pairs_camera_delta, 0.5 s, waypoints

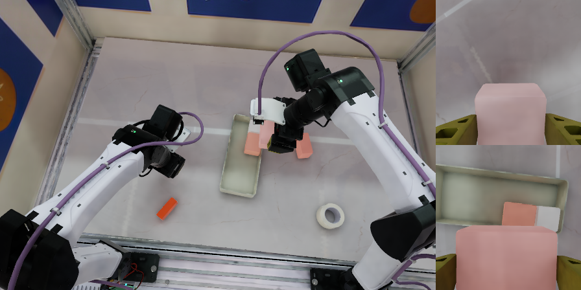R 138 -36 687, -36 28 89, 11 -94 34, 72. L -146 43 755, 0 17 99, 85 53 -9, 51. Camera 802, 1 -39 -92

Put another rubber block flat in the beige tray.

R: position x=-37 y=-38 z=+32 rotation rx=+1.7 ry=+5.4 rz=+1.4 grip=-12 | L: position x=+40 y=-19 z=-17 rotation rx=+4.2 ry=+11.5 rz=+23.9 grip=-12
